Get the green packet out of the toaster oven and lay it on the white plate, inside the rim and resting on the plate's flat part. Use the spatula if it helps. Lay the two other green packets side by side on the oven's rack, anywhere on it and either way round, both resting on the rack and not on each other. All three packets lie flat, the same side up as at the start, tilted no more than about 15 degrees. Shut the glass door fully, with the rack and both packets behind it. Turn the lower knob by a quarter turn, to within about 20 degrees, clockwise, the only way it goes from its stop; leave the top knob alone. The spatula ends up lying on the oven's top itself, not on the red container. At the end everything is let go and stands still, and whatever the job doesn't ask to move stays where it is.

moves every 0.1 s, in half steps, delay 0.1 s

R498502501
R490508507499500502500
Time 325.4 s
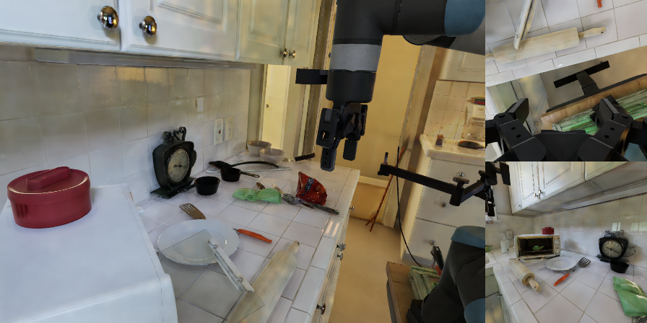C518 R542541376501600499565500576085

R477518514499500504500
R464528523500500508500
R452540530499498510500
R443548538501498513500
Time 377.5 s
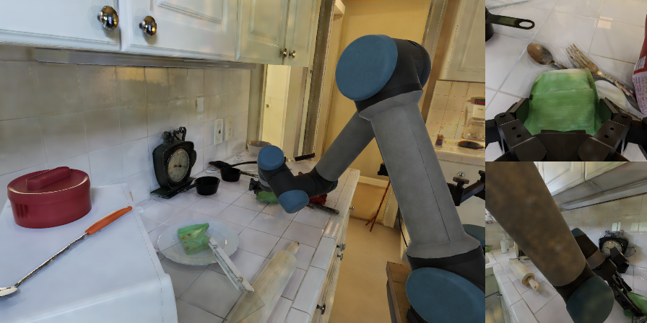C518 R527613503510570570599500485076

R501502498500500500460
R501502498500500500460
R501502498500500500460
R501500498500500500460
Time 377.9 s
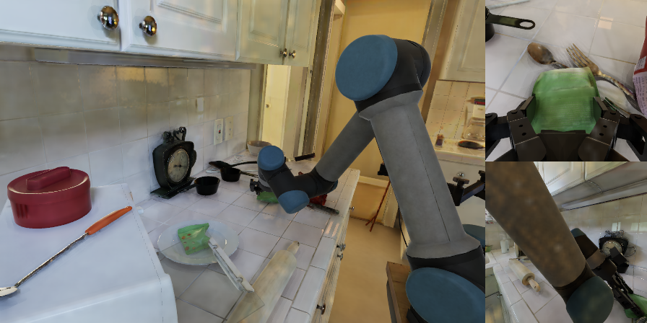C518 R527613503510570570599501485067

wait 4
R500480500
R500458500
R496426491500492500490
R491408481500484500490
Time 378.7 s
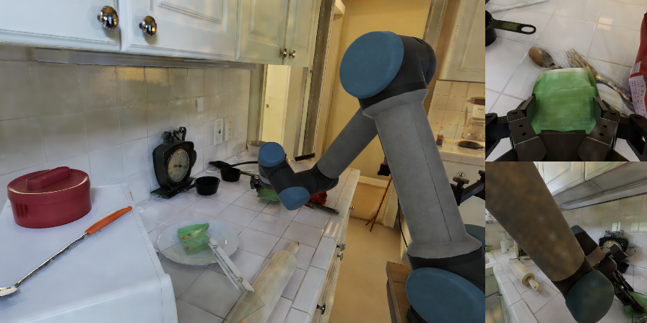C518 R527609502510570570599500485067

R485402465500474500490
R484408454500468500490
R484412448501464498490
R484412448501462498490
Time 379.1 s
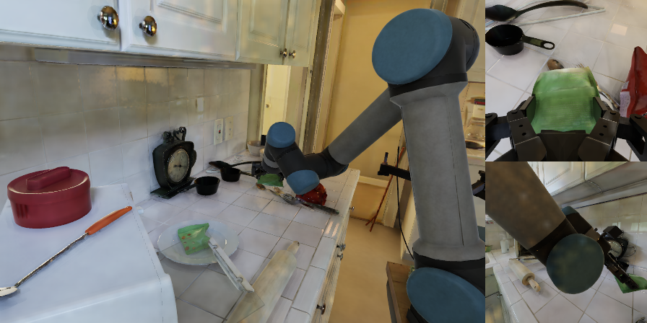C518 R524593496498570571600501502067

R484422454498466499490
R485430456498470499490
R493458475500484500490
R499480489500492500490
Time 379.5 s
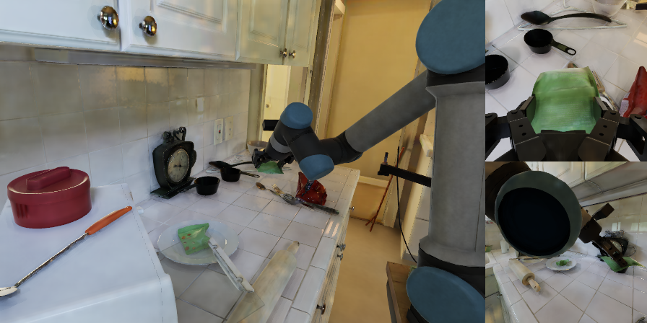C518 R521579488484571569598500522067

hold
hold
hold
R495502495501498498490
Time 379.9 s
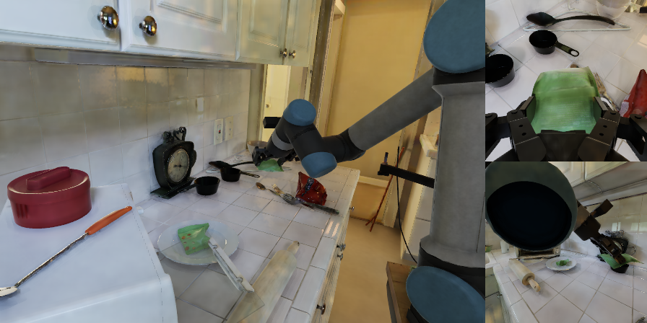C518 R521578487483571569597500524067

R475508478497486497490
R444518455493470496490
R415526428491450495490
R391534400490436493490
R378536374490424493490
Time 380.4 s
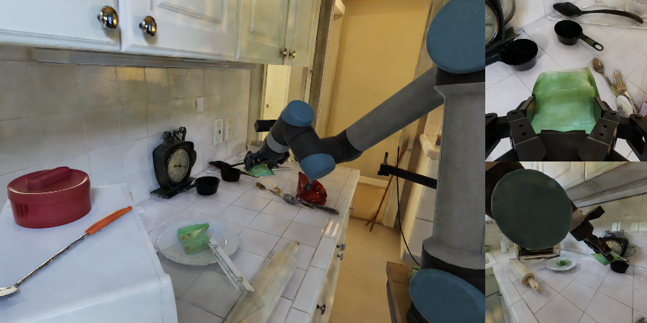C518 R511581478471574561590499543067

R371536349491414495490
R371532326492408498490
R379528305495402503490
R389520291496402505490
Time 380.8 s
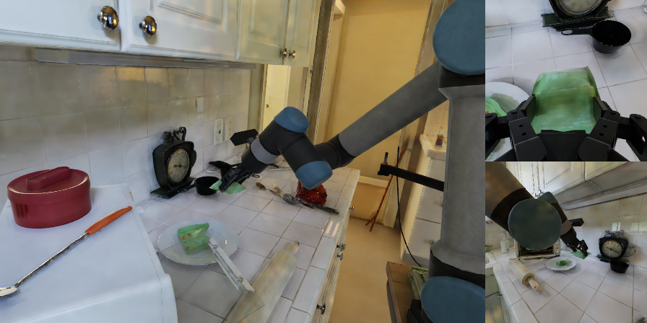C518 R488587451447577535555501583067

R407510286497402512490
R426502287498406514490
R446494295499412518490
R463490310500422521490
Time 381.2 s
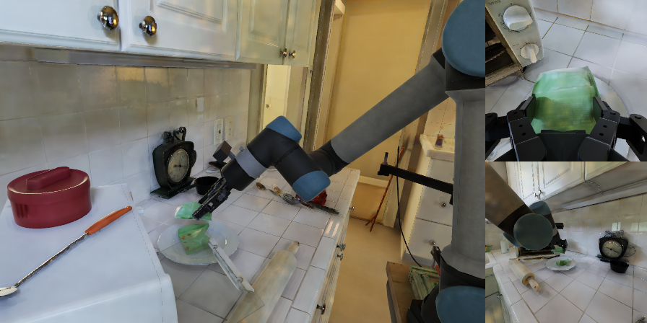C518 R472588413432573496497504600067

R477488333498434520490
R487488363499446518490
R494488398498458514490
R499494437499474510490
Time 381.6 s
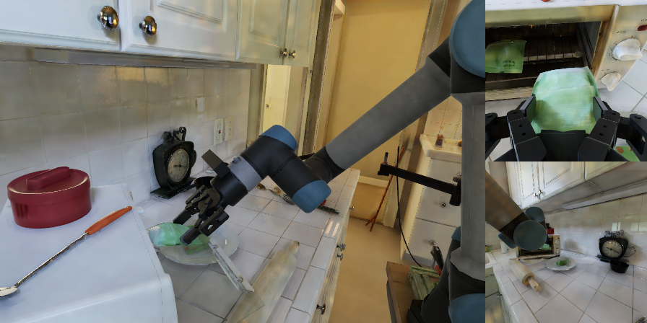C518 R468585384430564467458501591067

R500498471499488504490
R500502492
hold
hold
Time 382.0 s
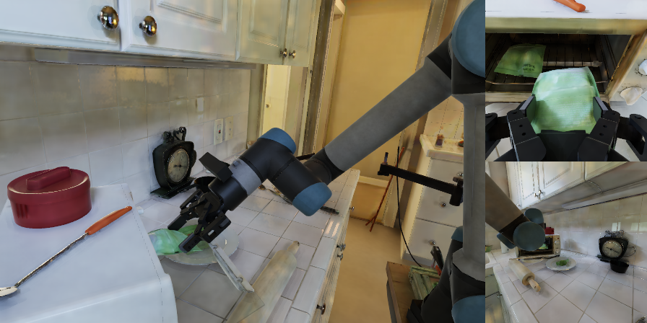C518 R468585378432562461451500587067

hold
R488504497
R477510493
R467512491
R476508495
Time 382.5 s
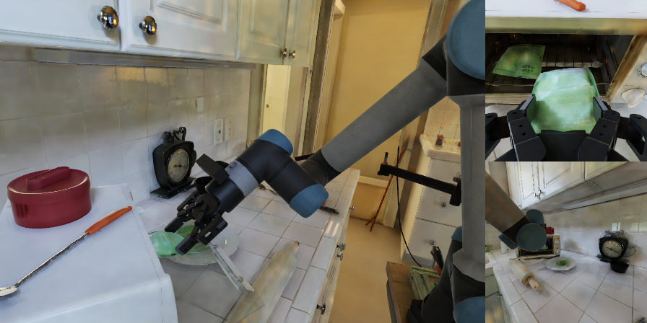C518 R466586377432562461451500587067

R478504496
R474506495
R467508491
R467508491
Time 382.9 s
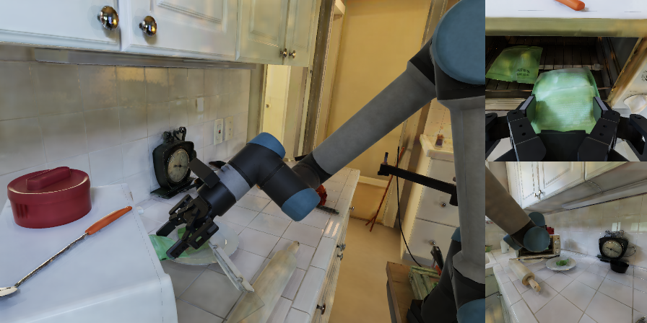C518 R461588376432562461451500587067

R467506491499502502490
R467506491
R469506491
R470506489
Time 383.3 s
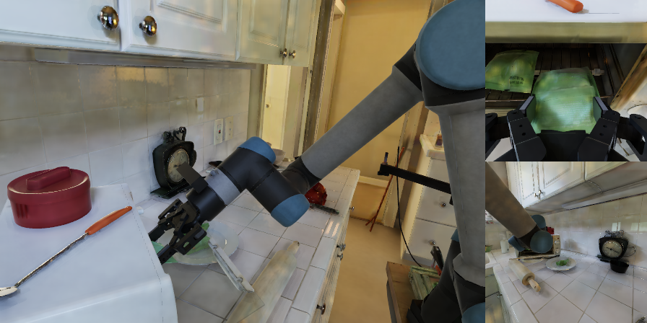C518 R456589374432562461451501587067

R468504489
R468504487
R468502487
R469502485
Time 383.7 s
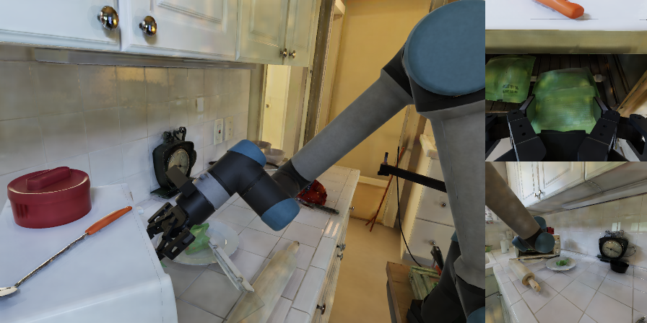C518 R451591372432562461451501587067

R466502486
R468502487
R470504487
R471506485
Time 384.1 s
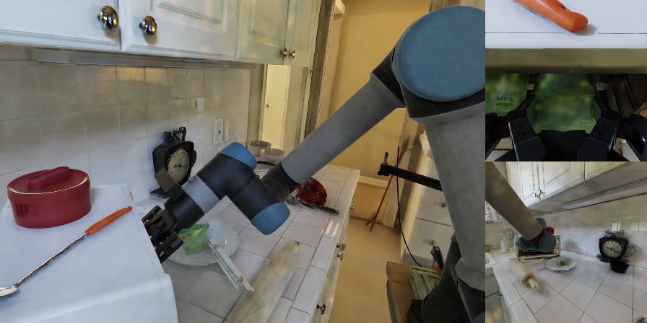C518 R446592369432562461451501587067

R468508487
R477504491
R485504496
R490506497
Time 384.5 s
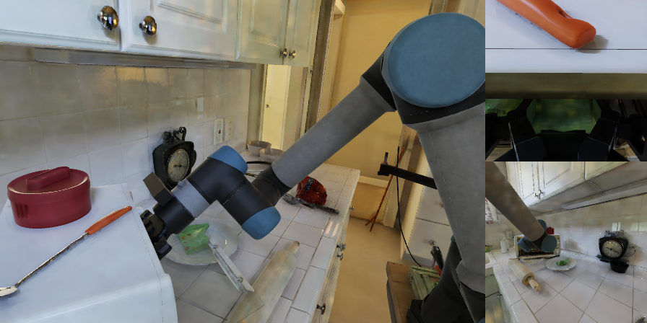C518 R442593367432562461451501587067

R488510497
R490510497
R494508498
R496506499
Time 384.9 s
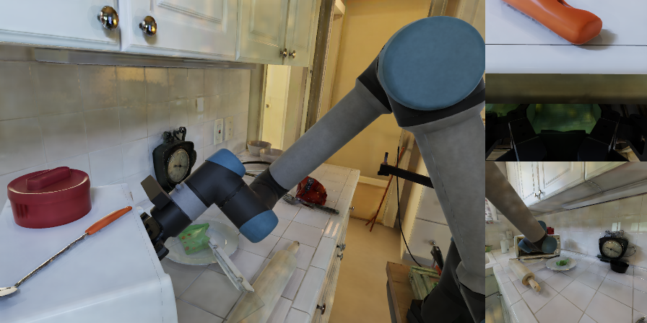C518 R441594366431561461451500587067

R498504499500500500518
R498504501500500500518
R498504501500500500518
R498504501500500500513
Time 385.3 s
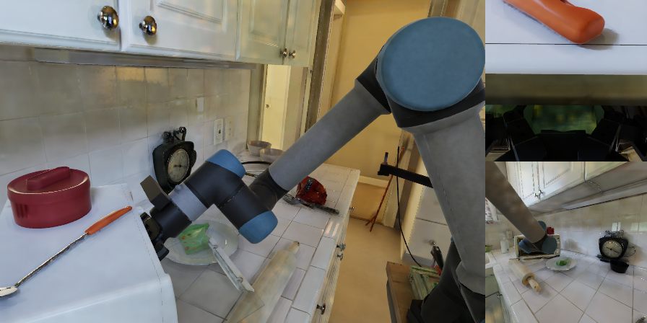C518 R441595366431561461451500587078

hold
hold
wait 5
R516488509
R530478517
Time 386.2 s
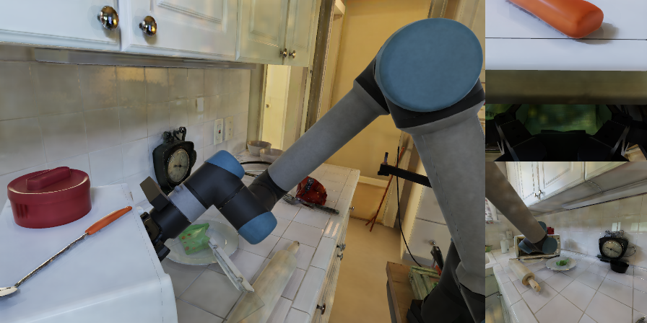C518 R441595366431561461451500587085

R538476519500500500460
R534482514501500498460
R532486511501500498460
R532486511499500498460
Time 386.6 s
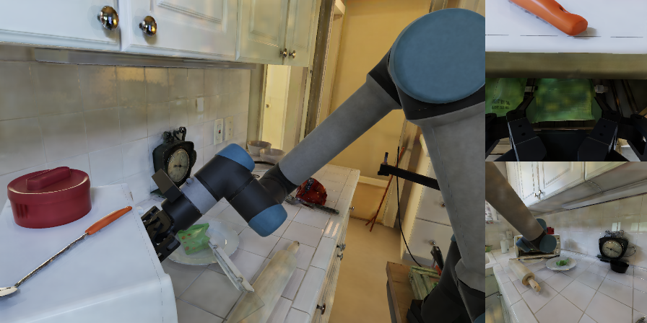C518 R446591369431561462451500587060

R532486513498500499473
R530486511498500499483
R533488509500500500471
R533488507501500498474
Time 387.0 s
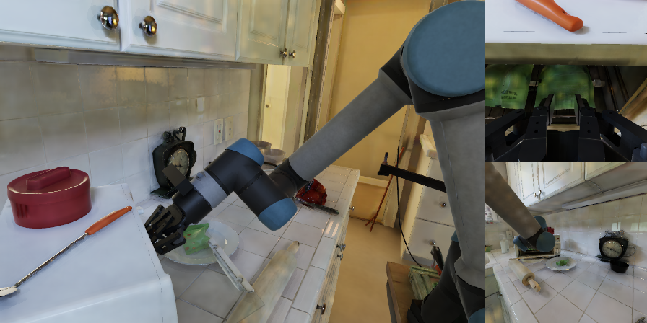C518 R451589372431561461451500587025

R533490507499500498475
R531488509499500498490
R529492506
R526492505
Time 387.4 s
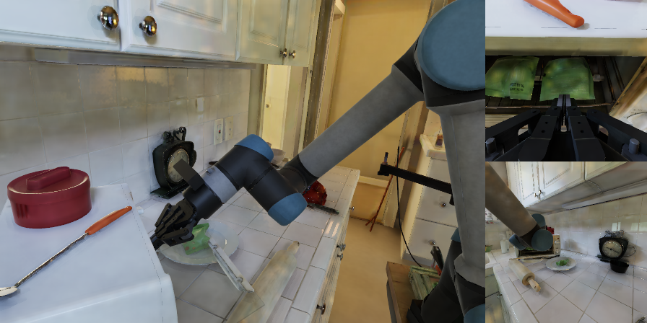C518 R456587373431561461451500587001

R524494505
R522494504
R518496503
R525476507
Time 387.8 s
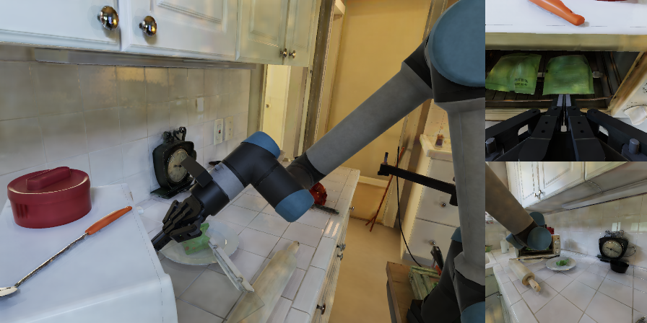C518 R459586375431561461451500587001

R536458512
R530464511
R516486502
R505502497
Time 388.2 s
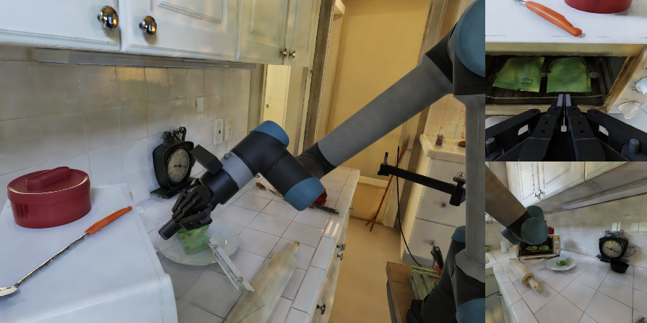C518 R463580377431561461451500587001

R505500497
R504502499
R505500497
hold
hold
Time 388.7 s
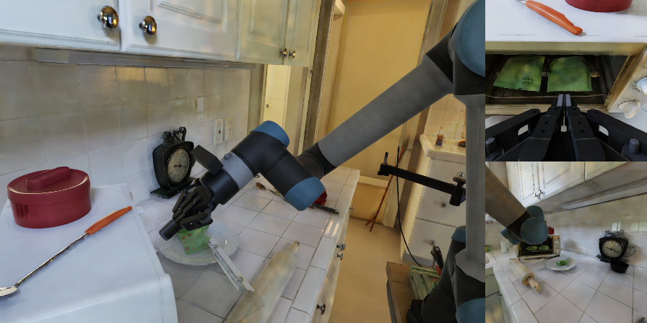C518 R463580376431561461451500587001

hold
hold
R507504512
R525514543
R549528583501498498499
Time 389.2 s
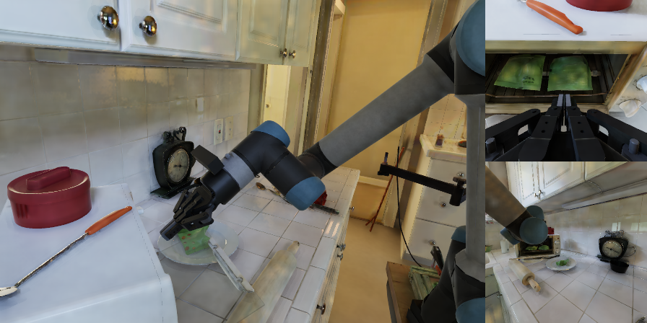C518 R464581378431561461451501587001

R574536613
R589538625499498502499
R596532621498500506499
R591526605496500507499
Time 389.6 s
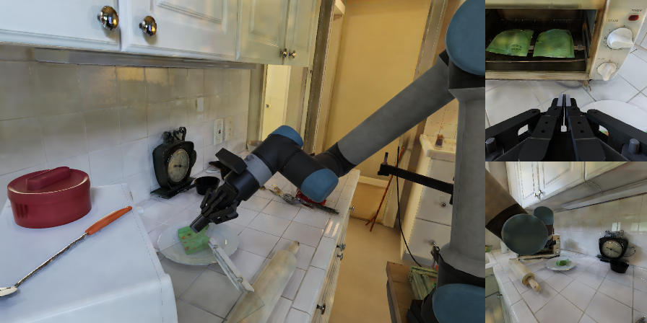C518 R477587397432561460450501587001

R575518580498502508499
R550512550498502508499
R523504523
R507500506
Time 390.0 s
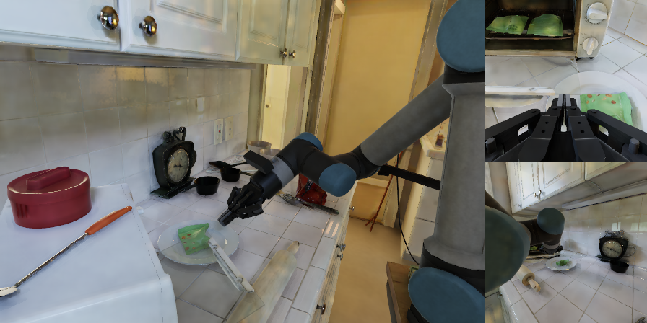C518 R490590410429558460451500587001

hold
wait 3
R498512501
R496524501
R494532498
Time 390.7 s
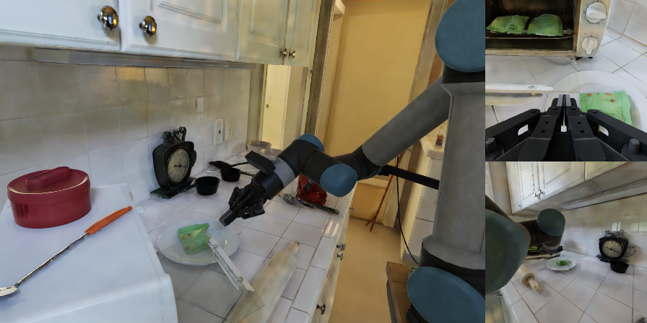C518 R490591410429557460451500587001

R497524497
R495526496
R493528496
R489536495
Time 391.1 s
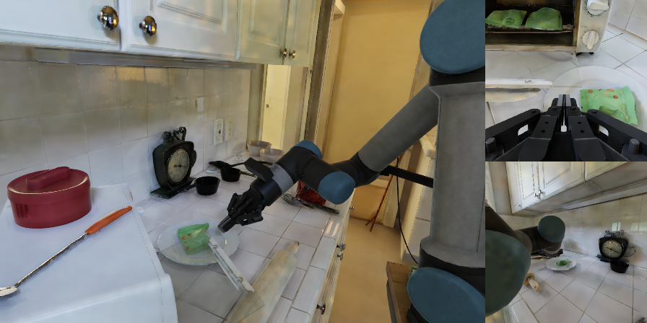C518 R489596410428557460451500587001

R489534495
R489536495
R489534495
R493528496
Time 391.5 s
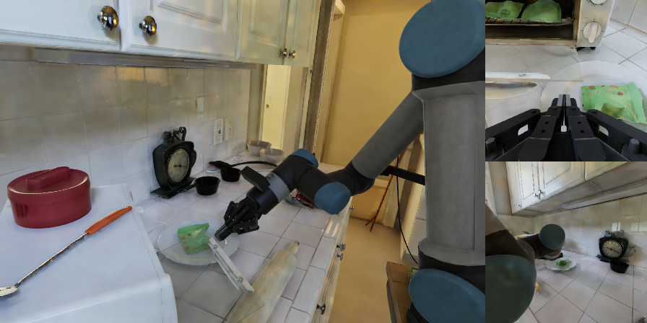C518 R487601409428557460451500587001

R486518492
R479510488
R470510483
R469508485
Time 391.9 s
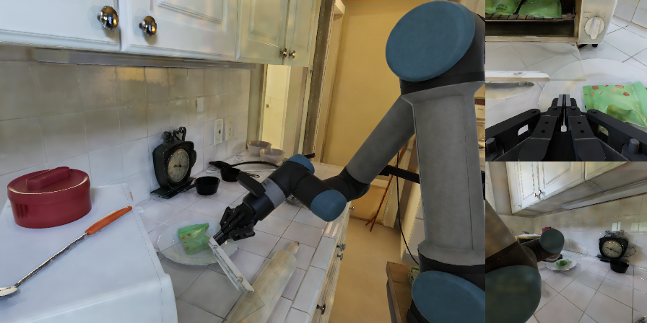C518 R485604407429557460451500587001

R470508487
R468486487
R465466484
R467446484
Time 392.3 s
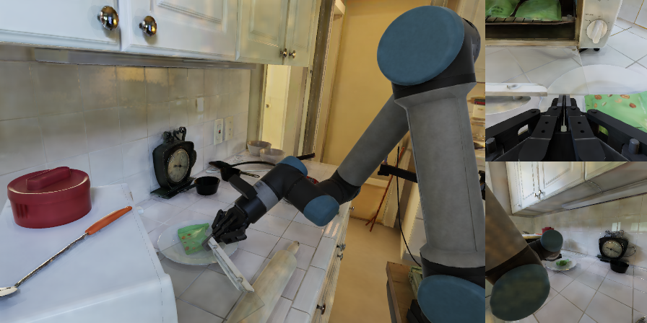C518 R480604404429557460451501587001

R471440485
R471436485
R467436484
R462440481
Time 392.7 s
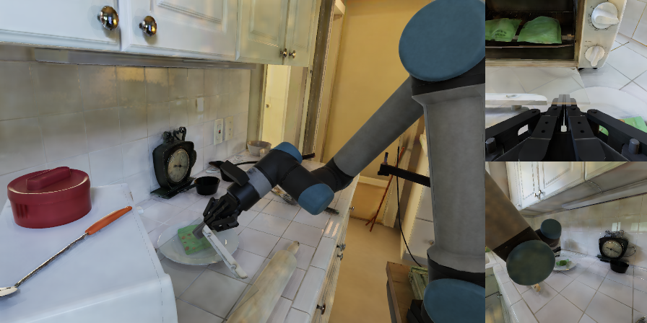C518 R475594402429557460451501587001

R458444480
R453448476
R451450474
R459462478
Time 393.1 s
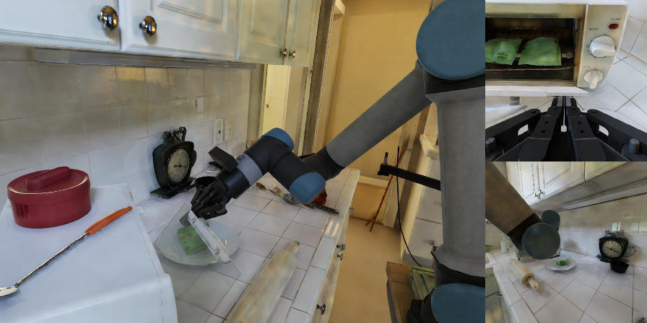C518 R467585398429558460451500587001

R466472482
R471480485
R471482485
R480488490
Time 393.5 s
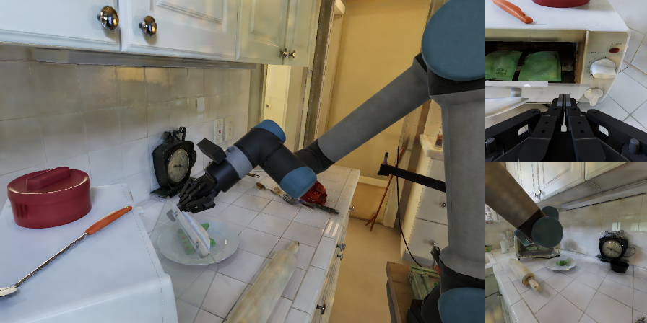C518 R462580394429557460451500587001

R478490490
R474490488
R467488484
R471488485
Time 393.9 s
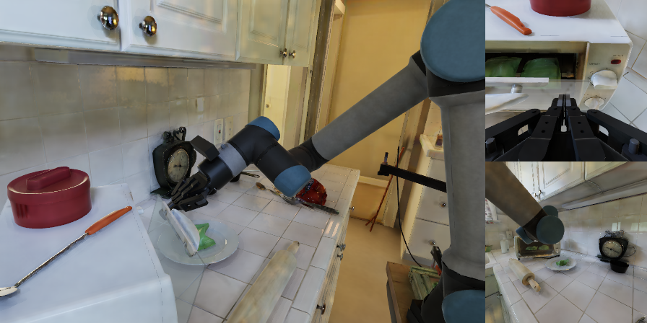C518 R458578392429558460451501587001

R473490486
R472492488
R476494489
R479496492
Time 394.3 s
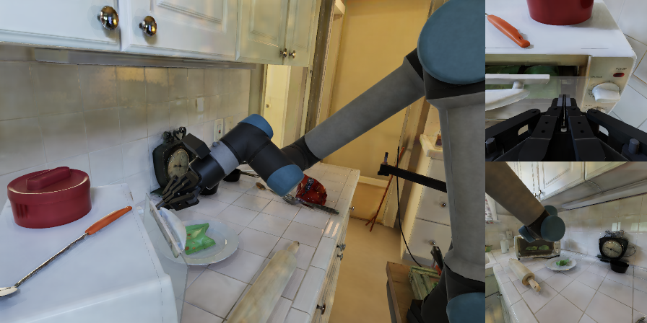C518 R454577390429558460451501587001

R481496493
R481496493
R487496494
R492498498
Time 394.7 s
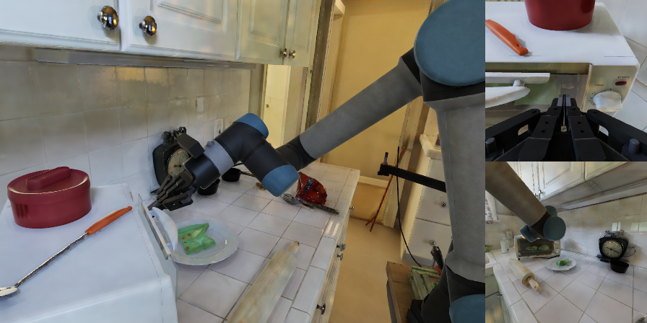C518 R451576389429558460451501587001

R494500500
R494500500
R503498503
R510496507
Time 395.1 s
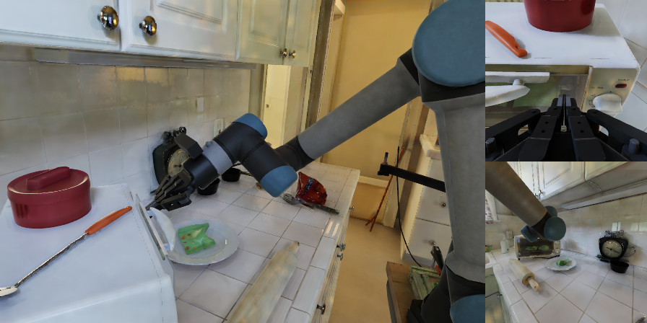C518 R451576388429557460451500587001

R514496508
R514498508
R515500506
R513500506
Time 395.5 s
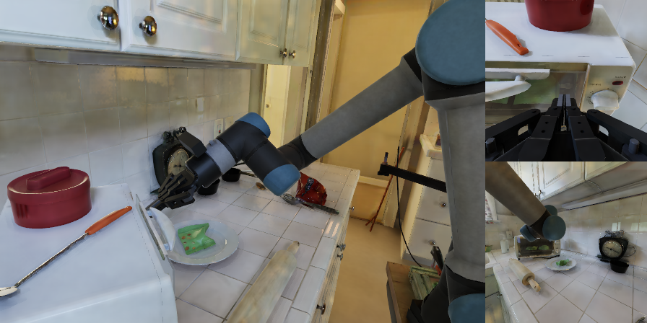C518 R452576390428557460451499587001

R520486510
R527470514
R524474511
R513488504
